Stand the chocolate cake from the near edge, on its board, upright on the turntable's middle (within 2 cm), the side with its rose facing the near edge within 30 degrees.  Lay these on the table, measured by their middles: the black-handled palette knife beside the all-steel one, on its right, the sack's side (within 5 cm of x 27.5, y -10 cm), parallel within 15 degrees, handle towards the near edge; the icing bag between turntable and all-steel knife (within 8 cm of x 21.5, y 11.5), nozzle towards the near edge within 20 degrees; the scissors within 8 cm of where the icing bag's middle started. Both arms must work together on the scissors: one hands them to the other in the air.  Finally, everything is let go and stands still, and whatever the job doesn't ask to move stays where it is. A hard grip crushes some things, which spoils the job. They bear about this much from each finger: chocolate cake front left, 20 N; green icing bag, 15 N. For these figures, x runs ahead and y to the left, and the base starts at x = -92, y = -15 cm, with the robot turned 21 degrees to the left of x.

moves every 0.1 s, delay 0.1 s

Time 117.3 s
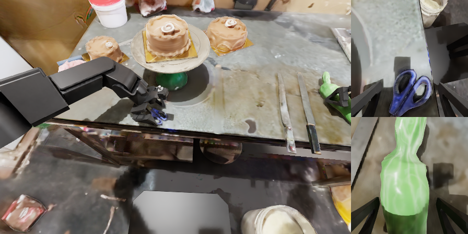C560 R654624342495591542599499514083e629563252 L485625323554583483474497403085e405558290

R497500503 L499507496
R496500503 L499506496
R497500503 L499506496
R496500503 L500505497
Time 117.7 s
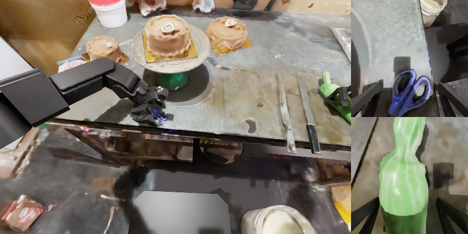C560 R654624342495591542599499514083e629563253 L485626322553583483474497403085e405559290

R497500503 L500504498
R499499502
hold
hold
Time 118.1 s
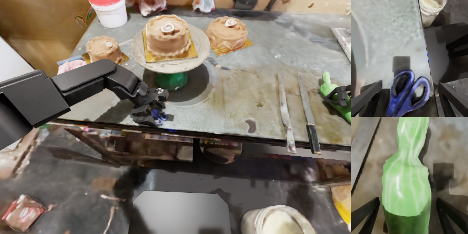C560 R653624342495591542599499514083e628563253 L485627322553583482474496404085e405559290

hold
L499499500
L500498500
L500498500
L500498500
R500500500500500500467 L500498500501500499465
R500500500500500500467 L500497500501500499465
R500500500500500500479 L499498500500500500478
